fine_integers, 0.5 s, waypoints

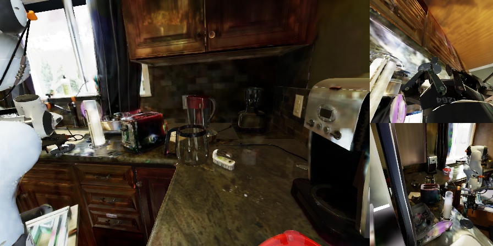R 8 596 423, -5 55 -83, -100 -9 -1, 45. Camera 229 -405 733, 50 82 -27, 84 -53 -6
801,59629,42332,-19820,18015,5954,4472

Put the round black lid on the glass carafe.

1594,62016,39310,-19845,18008,6027,4425
